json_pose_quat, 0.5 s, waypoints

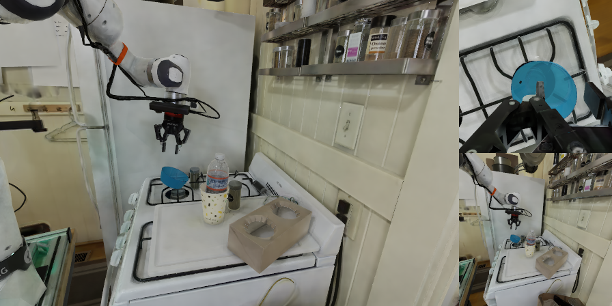R 445 295 207, -17 -12 -98, -84 53 8, 46. Camera 259 -547 490, 44 84 -32, 89 -45 5
{"arm": {"position": [0.445, 0.295, 0.207], "rotation": [0.106, 0.484, -0.869, 0.013], "gripper": 0.046}}

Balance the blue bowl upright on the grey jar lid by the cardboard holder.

{"arm": {"position": [0.441, 0.341, 0.193], "rotation": [0.105, 0.509, -0.854, -0.036]}}
